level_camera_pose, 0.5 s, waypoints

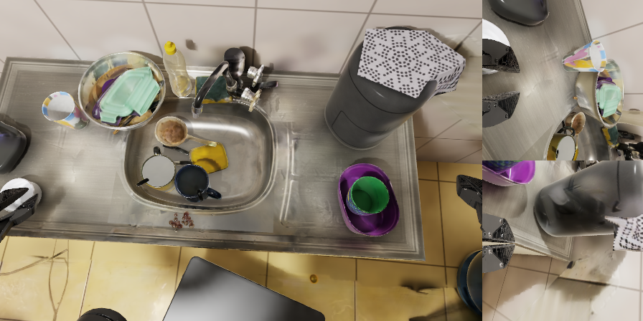R 523 816 205, -20 56 80, 97 0 25, 0. L -531 873 181, 35 59 73, 87 8 -48, 26. Camera 969, 0 96 30, 100 0 0
R631704301480556580597500525000 L367718295535559573587508452026

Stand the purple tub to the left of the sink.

L412712290553559560570509429026
